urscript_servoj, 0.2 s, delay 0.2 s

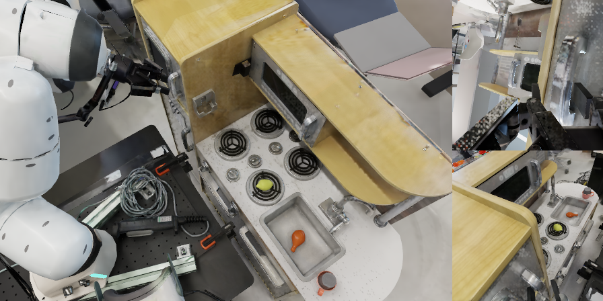R joints 31 34 36 -123 -77 81 144, 403 299 321, 69 -66 -31, 63 75 -20, 41. Camera 231 -318 1149, 23 38 -90, 86 -51 0
servoj([0.5344, 0.5864, 0.6279, -2.1393, -1.3493, 1.4160, 2.5205])
rq_move(136)

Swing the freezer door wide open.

servoj([0.5347, 0.5959, 0.6192, -2.1236, -1.3527, 1.4155, 2.5151])
rq_move(255)
